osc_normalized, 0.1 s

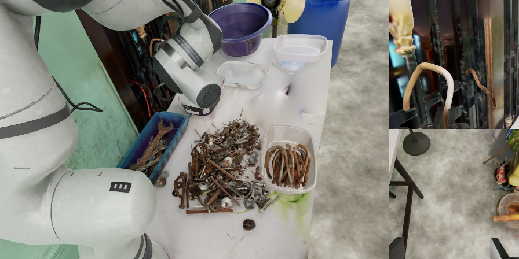R 349 -360 397, 48 -2 -88, 1 -100 3, 88. L 603 442 218, 72 67 -16, 67 -74 -7, 7. Camera -109 5 702, 60 34 -72, 33 -93 -16

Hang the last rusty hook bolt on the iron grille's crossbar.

[0.000, 0.000, 0.000, 0.000, 0.000, 0.000, -1.00, 0.002, 0.002, -0.001, 0.000, 0.000, 0.000, 0.99]
